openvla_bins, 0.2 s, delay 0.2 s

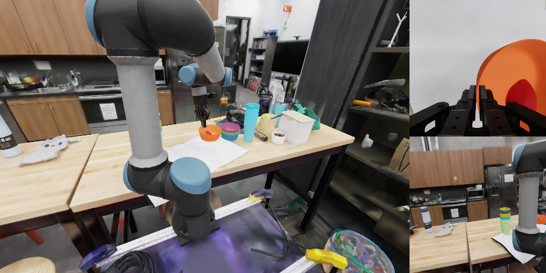R -6 -66 904, 13 95 27, 52 17 -84, 4. Camera 520, 0 -88 -48

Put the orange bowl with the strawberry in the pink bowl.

148 117 153 129 112 119 0
